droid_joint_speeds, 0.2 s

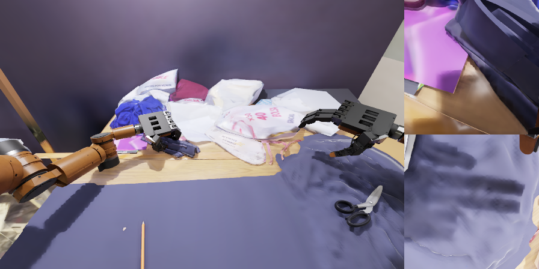R joints 19 0 108 83 -115 -65 11, 619 -493 166, 13 11 -98, -98 -15 -15, 131, tips -97 -54 163, -165 -191 134, -142 -215 130, -37 -90 42, -19 -109 35. L joints -135 -68 -66 34 -141 -45 -48, 799 170 22, 17 1 -99, 88 -45 15, 27, tips -93 79 144, -99 115 138, -66 121 139, -37 90 43, -18 109 35. Torso joints 610. Base. Camera 92 0 600, 80 0 -60, -1 -100 0

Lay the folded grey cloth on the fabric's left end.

[0.00, 0.00, 0.00, 0.00, 0.00, 0.00, 0.00, 0.13, 0.000, 0.000, 0.000, 0.000, 0.000, 0.000, 0.000, 0.000, 0.000, 0.000, 0.000, 0.000, 0.000, 0.000, 0.000, -0.04, -0.03, 0.01, -0.07, 0.01, -0.01, 0.01, 0.83, 0.000, 0.000, 0.000, 0.000, 0.000, 0.000, 0.000, 0.000, 0.000, 0.000, 0.000, 0.000, 0.000, 0.000, 0.000, 0.000, 0.000, 0.000, 0.00]
